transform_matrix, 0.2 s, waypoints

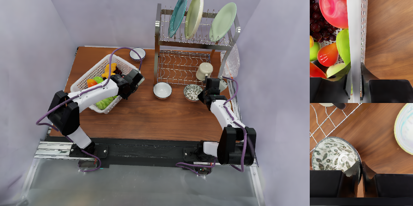R 320 -316 95, 63 -19 -75, -59 -75 -30, 6. L 312 149 120, 53 16 -83, -49 -74 -46, 12. Camera -158 -35 916, 46 0 -89, 3 -100 2
right matrix: 0.506 -0.587 0.632 0.320 -0.629 -0.753 -0.195 -0.316 0.590 -0.299 -0.750 0.095; gripper: 0.006
left matrix: 0.689 -0.490 0.534 0.312 -0.652 -0.741 0.161 0.149 0.317 -0.459 -0.830 0.120; gripper: 0.012

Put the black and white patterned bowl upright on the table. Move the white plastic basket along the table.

right matrix: 0.576 -0.478 0.663 0.310 -0.561 -0.821 -0.105 -0.313 0.594 -0.312 -0.741 0.086; gripper: 0.000
left matrix: 0.662 -0.527 0.533 0.280 -0.683 -0.717 0.139 0.140 0.309 -0.456 -0.834 0.104; gripper: 0.000
